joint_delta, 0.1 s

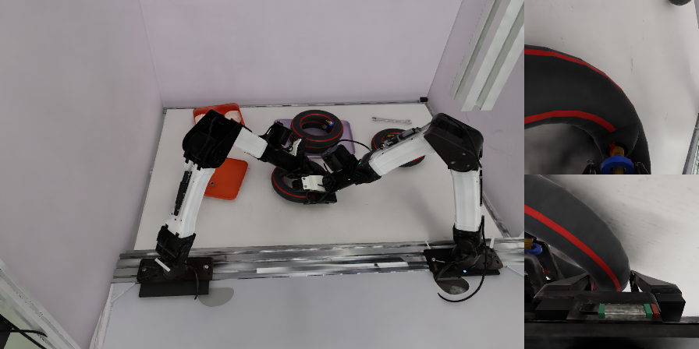R joints 56 111 60 4 -9 -44, 242 10 30, 23 63 -74, -92 -11 -38, 43. L joints -41 122 75 1 36 -34, 321 -15 51, 2 -81 -59, -39 -55 74, 19. Camera -560 187 939, 71 -3 -71, -4 -100 0

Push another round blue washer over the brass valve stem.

R500503499492493507489 L490513505517483580496
